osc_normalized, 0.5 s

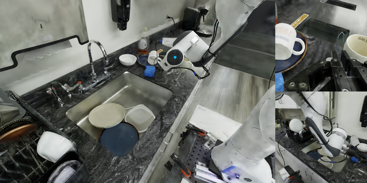R 483 -383 145, 29 -87 -41, -92 -37 12, 13. Camera 214 455 542, 41 -64 -66, -81 -59 7

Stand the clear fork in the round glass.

[-0.004, -0.004, -0.004, -0.002, -0.002, 0.009, 0.32]
